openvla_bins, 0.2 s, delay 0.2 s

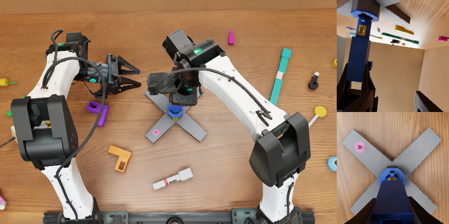R 20 -41 826, -25 33 91, -2 -94 34, 30. L -94 -99 839, 92 9 39, -11 -88 46, 43. Camera 913, 0 -34 -94

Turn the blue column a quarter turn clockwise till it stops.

128 129 131 128 128 128 0 128 128 128 128 128 128 113
